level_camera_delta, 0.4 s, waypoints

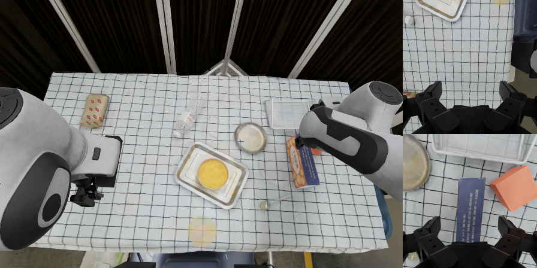R 408 709 261, 0 100 0, 99 0 12, 85. L -215 538 111, 0 100 0, -3 0 -100, 85. Camera 843, 4 92 39, 100 -4 0

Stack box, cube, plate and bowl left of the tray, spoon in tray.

R503547499500508501501
